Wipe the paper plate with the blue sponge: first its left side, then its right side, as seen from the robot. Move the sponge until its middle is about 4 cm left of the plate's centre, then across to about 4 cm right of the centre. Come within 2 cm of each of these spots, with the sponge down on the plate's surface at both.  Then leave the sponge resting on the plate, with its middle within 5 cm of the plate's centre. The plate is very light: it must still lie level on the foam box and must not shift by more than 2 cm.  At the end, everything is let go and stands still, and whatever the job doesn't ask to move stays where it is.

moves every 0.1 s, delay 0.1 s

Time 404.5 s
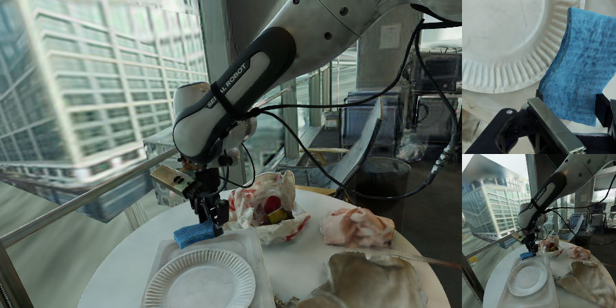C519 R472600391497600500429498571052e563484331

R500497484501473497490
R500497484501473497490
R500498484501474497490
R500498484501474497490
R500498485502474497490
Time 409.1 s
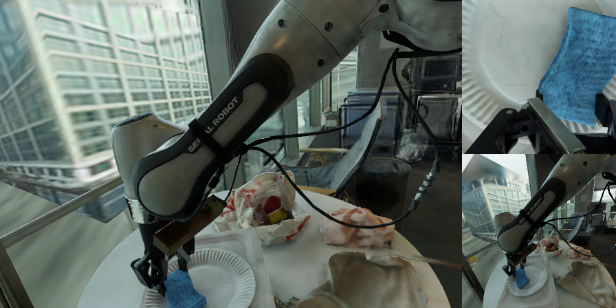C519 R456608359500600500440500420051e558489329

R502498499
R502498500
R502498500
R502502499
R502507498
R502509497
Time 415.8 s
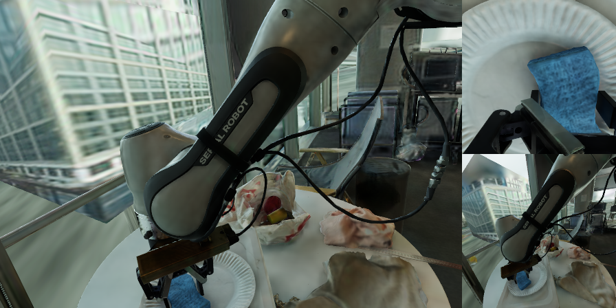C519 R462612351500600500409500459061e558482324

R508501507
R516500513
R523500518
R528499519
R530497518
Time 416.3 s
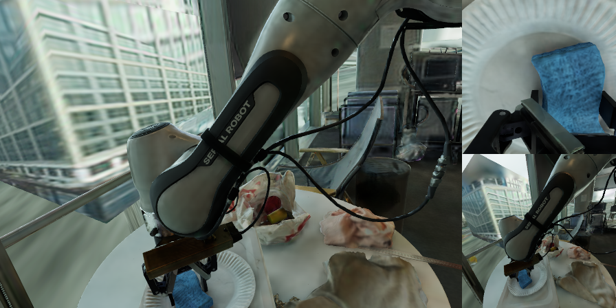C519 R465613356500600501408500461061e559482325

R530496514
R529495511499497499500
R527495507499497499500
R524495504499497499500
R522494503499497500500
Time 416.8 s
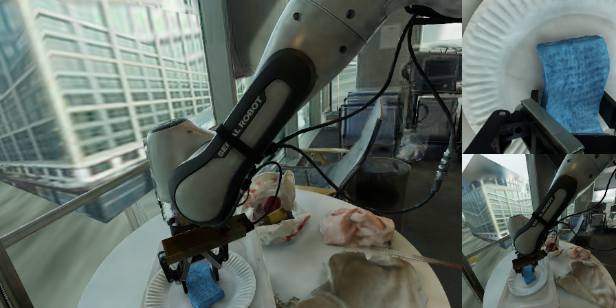C519 R470613362500600501408500461061e562481327

R520494501499497500500
R521494501499497499500
R521493502499497499500
R520493501499497499500
R518493500499497500500
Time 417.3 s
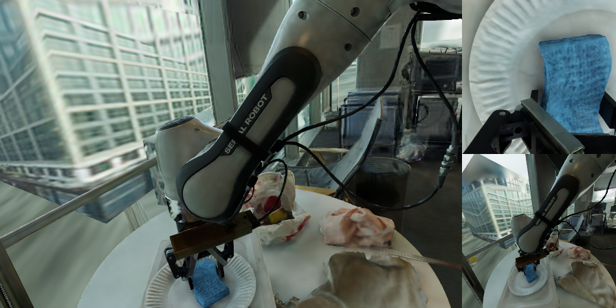C519 R472613364500600501408500461061e563481328

R516493498499497500500
R514493497499497500500
R513493496499497499500
R513493496499497499500
R511493496
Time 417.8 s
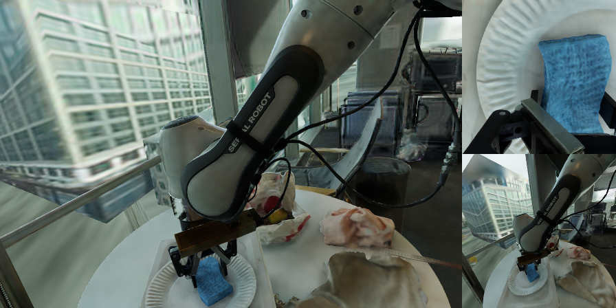C519 R474612364500600500408500460061e564479328

R508494497
R504496497
R500498498
R498500498
R497502499
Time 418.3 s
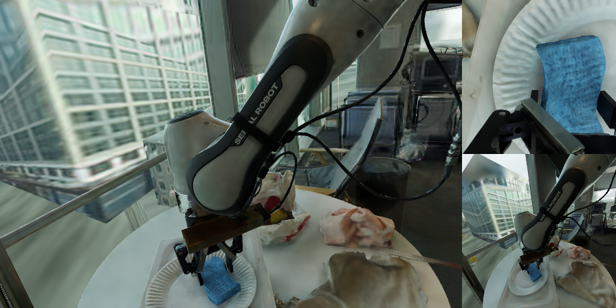C519 R477610364501600500409501459061e566477327

R497502499
R497502500
R497502500
R497502501
R498502501
R498502501
R498502501
R498502501
R498502501
R497500501500500501515
R497498501500500501515
R498488501500500500513
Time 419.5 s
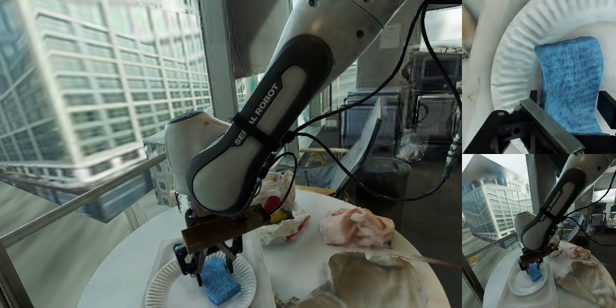C519 R476611364500600500409500459073e566477327

R499479501
R500460499
R503443496
R506431487500499497508
R507425480501499497508
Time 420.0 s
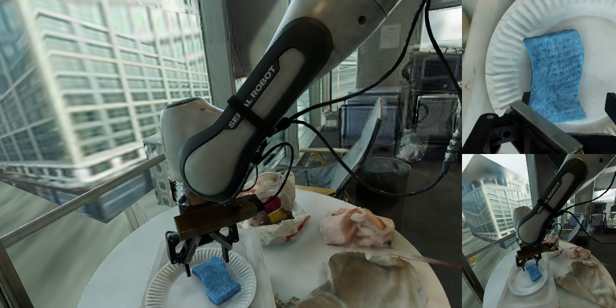C519 R473602363497600499408497460077e568474326

R510444481501499497507
R514466486501499496500
R518485492501499496500
R518496496500499496500
R516498497500500496500
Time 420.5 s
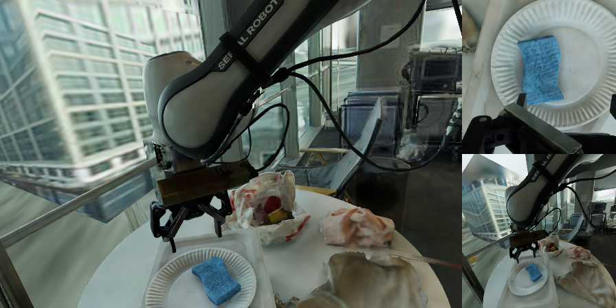C519 R472586359497600499409497459084e572466319

R514497498500500497500
R511495498
R508494499
R505495500
R503497501
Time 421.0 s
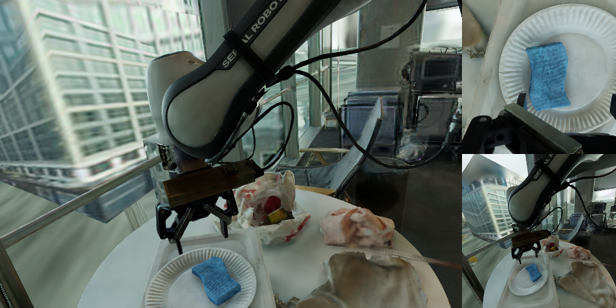C519 R475586358499600499409499459084e572465319

hold
hold
R498502500
R497502500
R497502499
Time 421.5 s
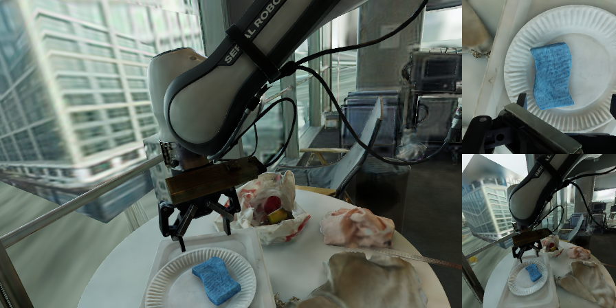C519 R476585359500600499409500459084e573464318

R497501499
R497501500
R497501500
R498501501
R498501501
R498501501
R497501501
R497501501
R497501501
R497501501
R498501501
R498501501
R498501501
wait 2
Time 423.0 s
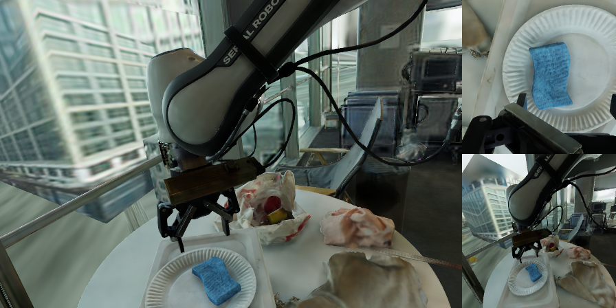C519 R475586359500600499409500459084e573465318

hold
hold
hold
hold
hold
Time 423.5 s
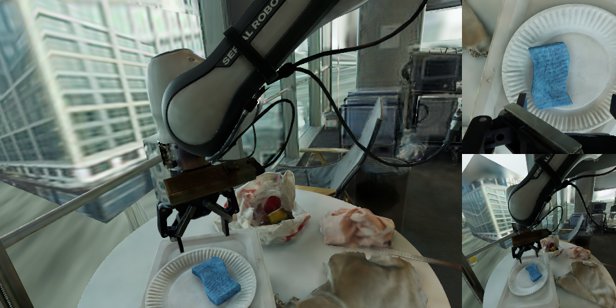C519 R475586359500600499409500459084e573465318

done
